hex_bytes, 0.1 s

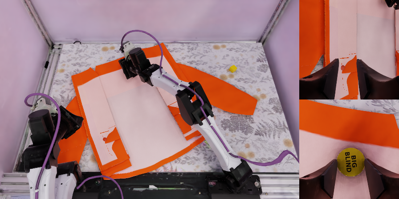R -121 929 718, -52 53 67, 79 0 62, 48. L -289 791 370, 5 58 81, 79 -52 32, 29. Camera 971, -1 86 50, 100 2 0

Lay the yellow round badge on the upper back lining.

80080080080080080092D800800800800800800A6B
